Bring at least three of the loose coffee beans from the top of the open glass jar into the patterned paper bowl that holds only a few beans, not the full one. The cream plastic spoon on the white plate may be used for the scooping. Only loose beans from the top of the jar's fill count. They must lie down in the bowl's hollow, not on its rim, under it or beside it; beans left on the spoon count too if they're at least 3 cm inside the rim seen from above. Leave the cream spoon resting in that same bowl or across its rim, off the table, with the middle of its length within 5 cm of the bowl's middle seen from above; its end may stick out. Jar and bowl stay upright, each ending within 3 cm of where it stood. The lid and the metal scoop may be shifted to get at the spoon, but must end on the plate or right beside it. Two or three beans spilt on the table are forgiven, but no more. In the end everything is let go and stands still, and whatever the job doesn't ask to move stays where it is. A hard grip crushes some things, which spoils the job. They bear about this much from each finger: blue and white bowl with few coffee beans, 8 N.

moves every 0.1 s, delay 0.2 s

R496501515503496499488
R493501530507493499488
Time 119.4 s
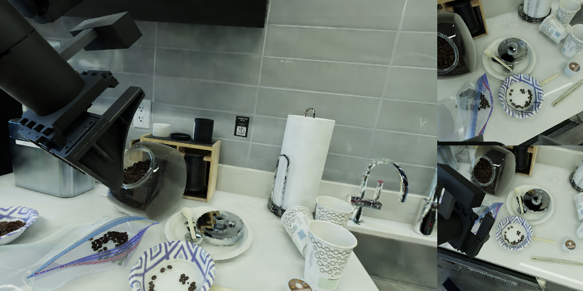C512 R464533317540569560583501444073

R489506537507491500500
R485516539505489502492
R484525542503488504488
R484533542500488505500
R484536543500488505490
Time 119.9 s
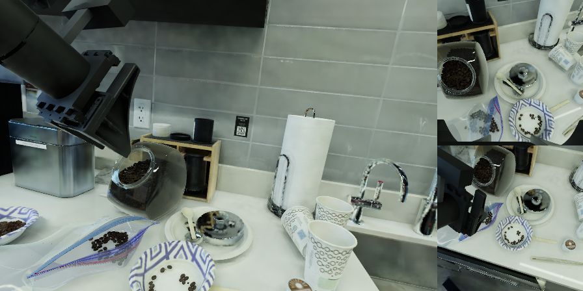C512 R463526329539554574587503451050

R483535543501487505487
R483534541501487505500
R482535541500487504490
R482536542500487504487
R482537541500487504500
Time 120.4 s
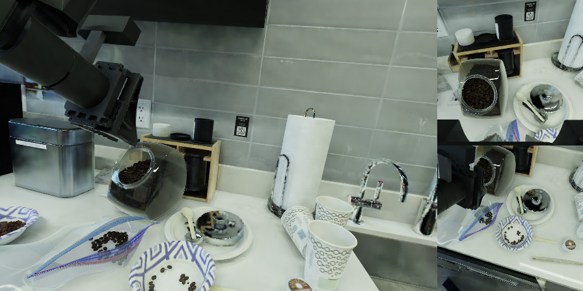C512 R459526347529543586594506465033

R482541541499487504492
R481544541497487504489
R482545536496488504500
R482550532493490504500
R483547527492492504500
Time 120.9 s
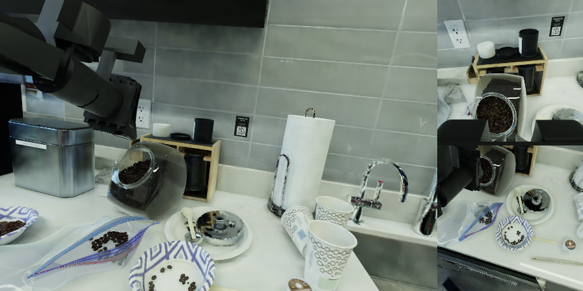C512 R454531365515534593598509481016

R483545525492493504500
R488534518494494503500
R490526515495495502500
R491521514496496502500
R490521515496496501500
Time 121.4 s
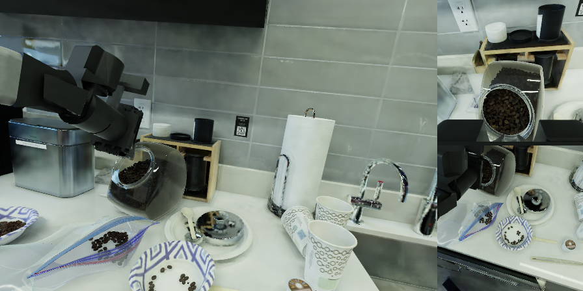C512 R450542372508540591598511487016

R490525514495496502500
R492525513495496502500
R493523511495497502500
R493521511496497501500
R492521510496497501500
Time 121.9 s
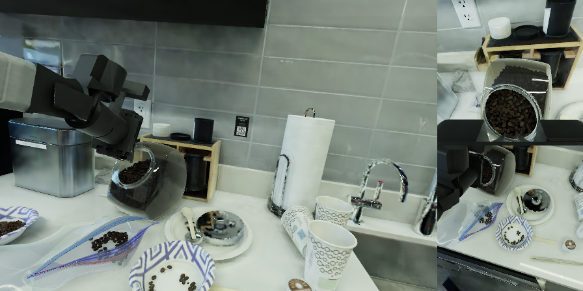C512 R449545375505542591599512489016

R492522510495497502500
R494521509496497502500
R495518507496498501500
R495517505496498501500
R495517505496498501500
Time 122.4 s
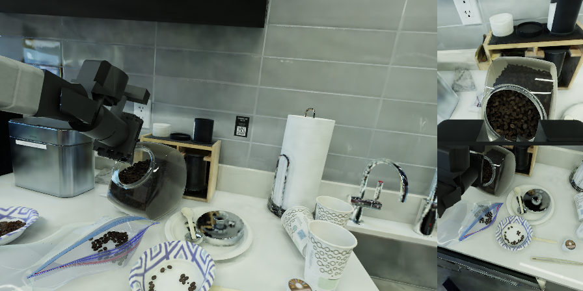C512 R448547377504543590599512490016

R495517505496498501500
R496518504496498501500
R496516503496498501500
R497511501
R498504500
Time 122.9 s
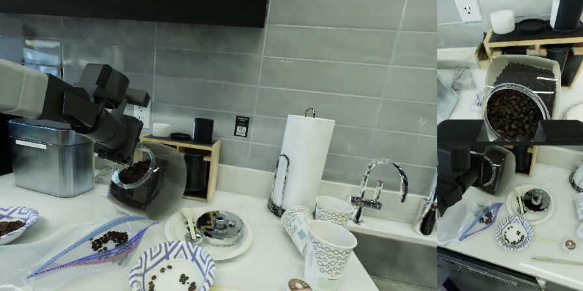C512 R447549378503544590599512491016

hold
hold
hold
R497503510
R495508521500500498500
R493513529500501497500
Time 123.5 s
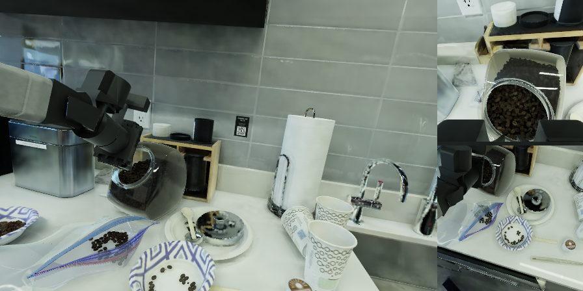C512 R446551379502546589599512492016

R495518530499502497500
R501512520500503497500
R505508518501504497500
R507504518501504497500
R506502516501504497500
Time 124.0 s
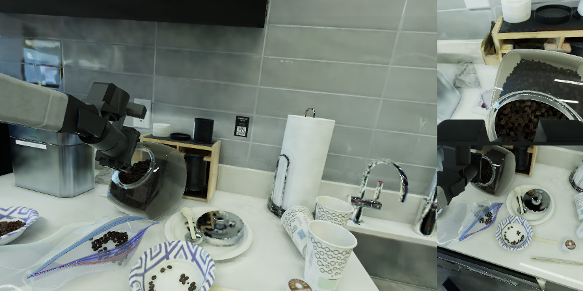C512 R441557388499547588599511495016

R505507513500503498500
R506510510500503498500
R507508508500503499500
R507509506499503499500
R506507505499503499500
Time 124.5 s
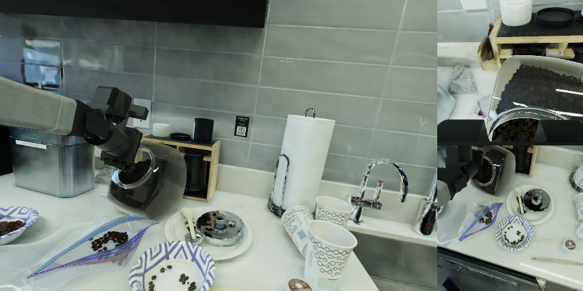C512 R442559394501546589599510494016

R506508504499503499500
R505510503499503499500
R505511502498503499500
R505512502498503499500
R505509502
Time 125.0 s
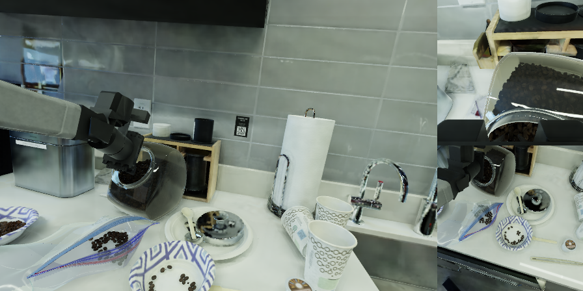C512 R442561395501547588599509494016

R505507501
R505505501
R505505501
R505505501
R505505501
R504504501
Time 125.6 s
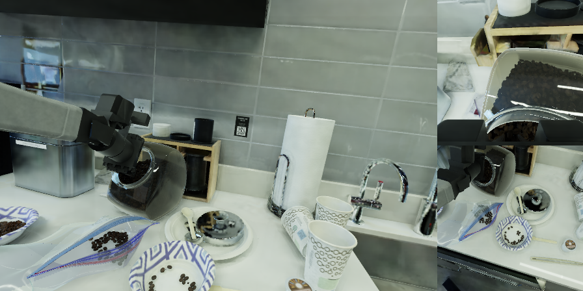C512 R442562395502548588599509493016

R503503501
R502502500
R501502500
hold
R500502500
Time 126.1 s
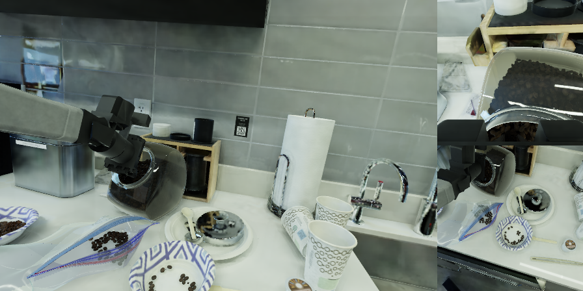C512 R443563396504548588599508491016

R500502500
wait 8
R500502500500500500495
R500503500500500500495
R500503499499500500495
R499502499499499501495
R499502499499499501495
R500502499
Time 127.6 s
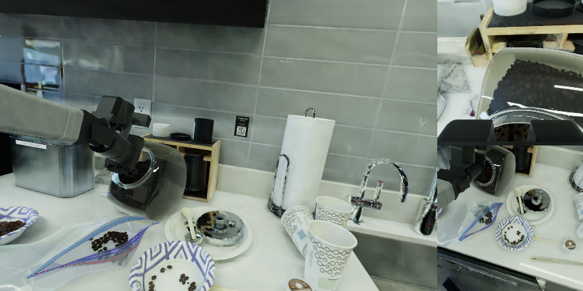C512 R443563396504548588599508491006

R500502499
R501501499
R501501499499500500509
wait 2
R500485499504500499500
R499469499508500499500
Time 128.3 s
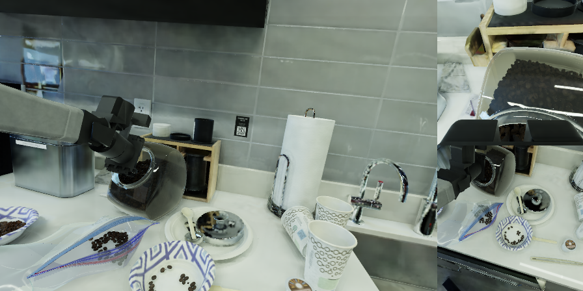C512 R443563396504548588599508491003

R499463498509500498500
R499457496510500498500
R498452491510500498500
R497447487511500498500
R495446481510500498500
R494451477509500498500
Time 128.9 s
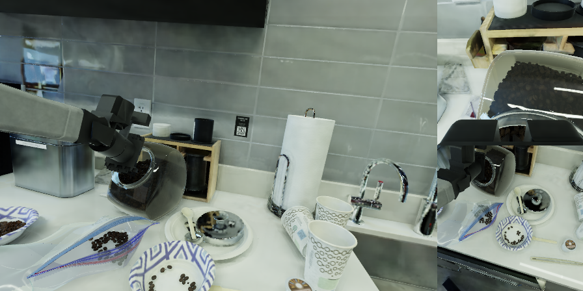C512 R443560396504546589599508491003

R494460476507500499500
R495468475505500499500
R506476470503502499500
R516481464501505500500
R524483460501507500500
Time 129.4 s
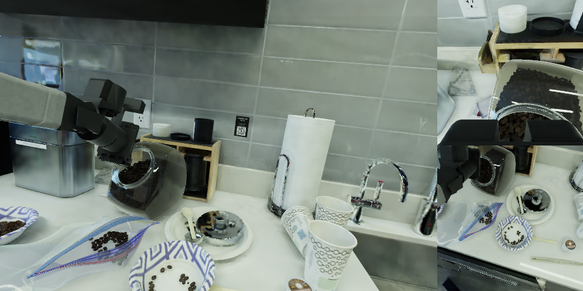C512 R442554390504544590599508491003

R530484458501509500500
R530485458501509500500
R527486459500508500500
R527489460500508499500
R528492461500508499500
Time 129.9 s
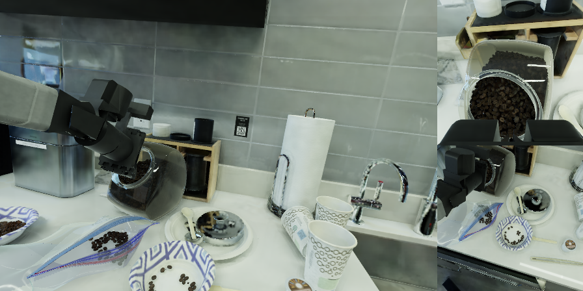C512 R452556377511550586598508482003

R527494462500508499500
R527496462500508499500
R526497462500507499500
R526497463500507499500
R526497463500507498500
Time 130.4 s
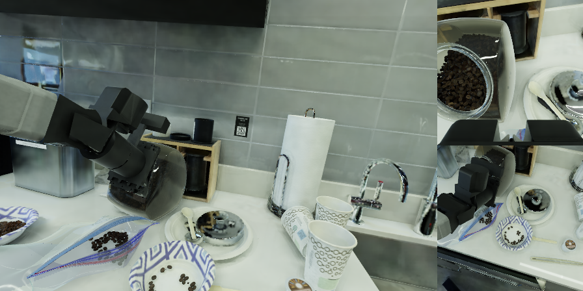C512 R464562364520556581595509470003

R525497463499506498500
R524497464499506498500
R524498465500506498500
R523500465500506498500
R520500468500505498500
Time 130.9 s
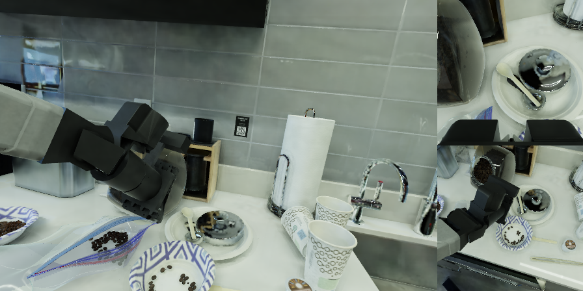C512 R478569350529562573590508458003

R517504472500505498500
R515509475500505498500
R511514480500504498500
R510517484500504498500
R507517488500503498500
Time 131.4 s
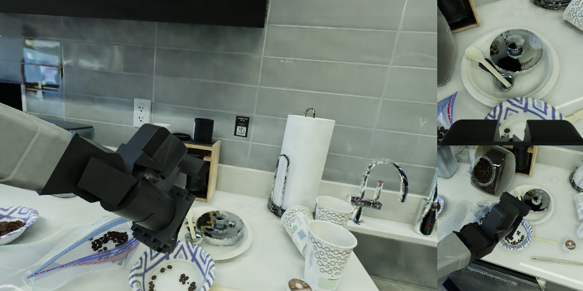C512 R486577339533566567586507450003

R504520489500503498500
R502515490
R501509491
R502501493500502498514
R503498494500502498512
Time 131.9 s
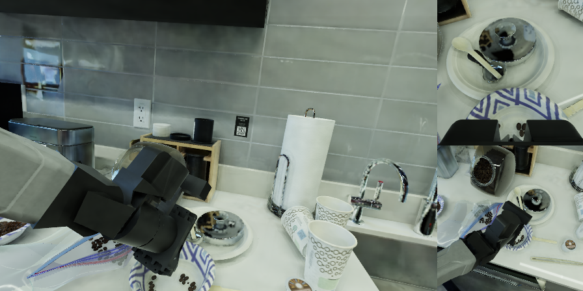C512 R486584338534566566586507449003

R503499494500502498505
R503498494
R502498495
R501497496
R501494499
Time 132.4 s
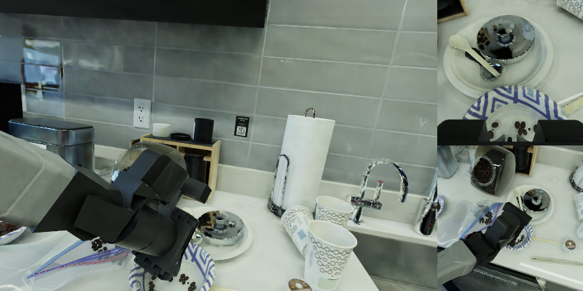C512 R487584337535567566585506448015

R497475504503498498500
R492456508505496498500
R486441516507493498500
R486427527512491495500
R475427540515488495500
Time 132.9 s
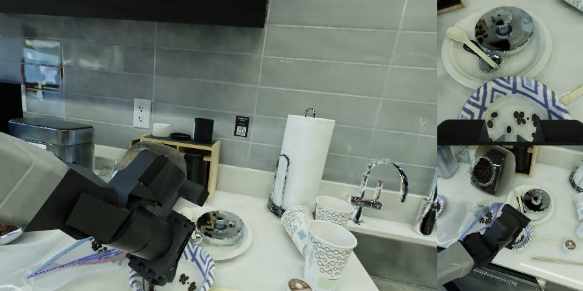C512 R485583334534570563585506447015

R461436547515485496500
R457449545513484498500
R459457540512486500500
R464459536512488500500
R464456536513489500500
